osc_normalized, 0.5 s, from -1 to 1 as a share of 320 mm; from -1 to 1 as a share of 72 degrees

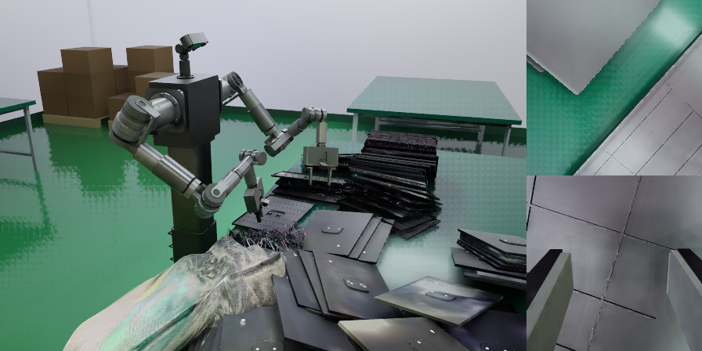R 308 30 49, 14 20 -97, 15 -97 -18, 33. L 522 224 167, 8 -33 -94, -82 -56 13, 80. Camera 944 -1677 905, -32 88 -34, 94 34 0

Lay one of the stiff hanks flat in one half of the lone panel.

[-0.021, -0.257, -0.002, -0.128, -0.043, -0.083, 0.22, 0.000, 0.000, 0.000, 0.000, 0.000, 0.000, -1.00]
